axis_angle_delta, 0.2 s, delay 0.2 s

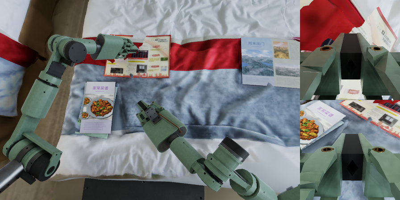R 461 4 106, 60 54 -58, 67 -75 0, 0. L 727 69 30, 43 -52 -74, 47 -57 67, 0. Camera 302 -70 734, 27 7 -96, 7 -100 -6

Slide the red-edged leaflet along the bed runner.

right position: -0.2 0.3 0.1; rotation: 0.68 0.42 0.60 0.4
left position: 0.0 0.0 -0.3; rotation: 0.67 -0.06 -0.74 0.4
